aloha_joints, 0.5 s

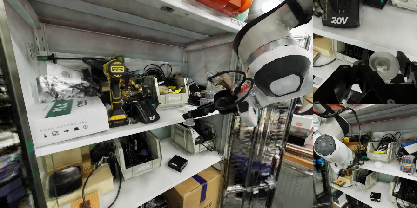R joints 21 -8 -14 -133 115 165 53, 619 65 348, 81 35 -47, 41 -91 2, 46. Camera 265 396 490, 86 -46 -21, -47 -88 1
[0.363, -0.136, -0.237, -2.329, 2.008, 2.880, 0.929, 0.52]

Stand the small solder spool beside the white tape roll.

[0.378, 0.072, -0.244, -2.029, 1.986, 3.014, 1.111, 0.07]
